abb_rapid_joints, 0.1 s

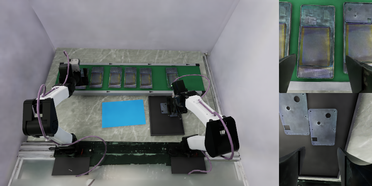R joints 14 74 41 -42 3 9, 209 -254 45, 26 2 -97, 8 -100 0, 59. L joints 3 89 46 7 1 2, 412 321 92, 82 1 -58, 1 -100 0, 86. Camera -181 -15 962, 49 -3 -87, -1 -100 3
T_ROB_R: MoveAbsJ [14.4,74.0,41.2,-41.9,2.7,9.2], vmax, fine, tool0;
T_ROB_R: g_MoveTo 59.1;
T_ROB_L: MoveAbsJ [3.1,88.5,46.1,7.1,1.5,2.3], vmax, fine, tool0;
T_ROB_L: g_MoveTo 85.7;

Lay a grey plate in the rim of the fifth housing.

T_ROB_R: g_MoveTo 59.5;
T_ROB_L: MoveAbsJ [4.8,87.4,43.0,11.1,4.1,4.5], vmax, fine, tool0;
T_ROB_L: g_MoveTo 86.2;
